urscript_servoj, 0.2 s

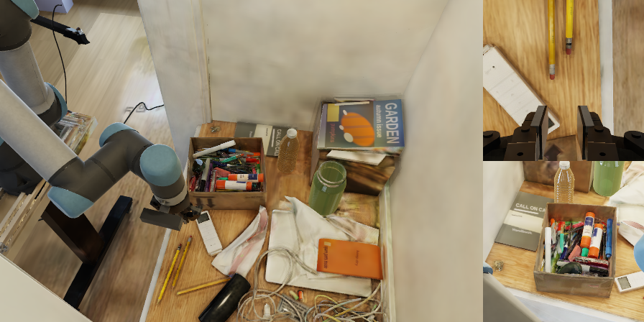R joints -204 -72 105 -120 -86 67, 565 -82 132, -1 8 -100, -100 1 1, 22. Camera 827 -490 1054, -13 55 -82, 97 23 0
servoj([-3.5550, -1.2593, 1.8260, -2.0943, -1.4990, 1.1696])
rq_move(188)

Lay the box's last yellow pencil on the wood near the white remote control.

servoj([-3.5568, -1.2738, 1.8184, -2.0792, -1.4975, 1.1681])
rq_move(187)
